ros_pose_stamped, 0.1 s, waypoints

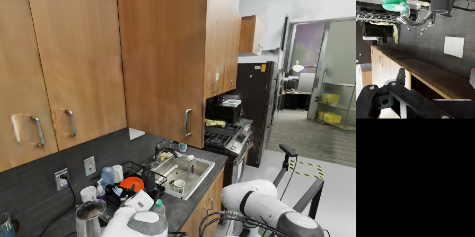R 409 220 307, 39 -91 -16, 92 40 -3, 89. Camera -34 741 802, 45 -85 -27, -88 -47 0
pose: {position: {x: 0.4091, y: 0.2197, z: 0.3070}, orientation: {x: 0.410, y: 0.643, z: -0.362, w: 0.536}}
gripper: {position: 0.0886}

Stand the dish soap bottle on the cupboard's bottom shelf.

pose: {position: {x: 0.3554, y: 0.2454, z: 0.2331}, orientation: {x: 0.423, y: 0.660, z: -0.338, w: 0.520}}
gripper: {position: 0.0884}
